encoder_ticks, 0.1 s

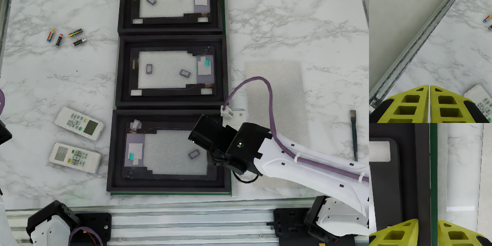R joints 59 86 54 -50 12 59, 176 -94 63, 25 -1 -97, -4 -100 0, 17. L joints 34 45 45 -40 0 1, 224 445 205, 65 40 -65, 52 -85 0, 0. Camera -1 -2 856, 30 2 -95, -2 -100 -3
2719,3022,2661,1475,2188,2714,17,2436,2565,2560,1591,2052,2060,0

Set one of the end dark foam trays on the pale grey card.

2718,3033,2650,1495,2185,2703,17,2436,2565,2560,1591,2052,2060,0
